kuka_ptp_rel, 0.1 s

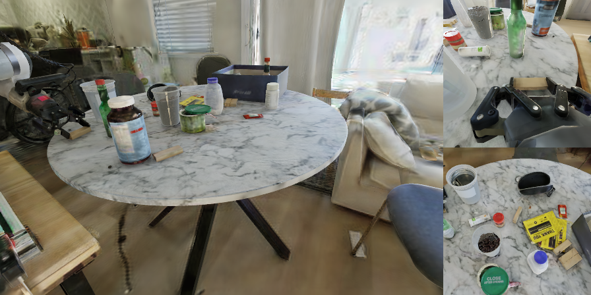R joints 15 32 34 -139 -65 102 -5, 314 133 17, 29 -79 -54, -94 -34 -1, 75. Camera 82 -643 284, 69 55 -47, 60 -80 -4

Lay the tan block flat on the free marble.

PTP_REL {A1 0.03, A2 0.06, A3 -0.02, A4 0.00, A5 0.00, A6 0.00, A7 0.06}
GRIP(59.6)
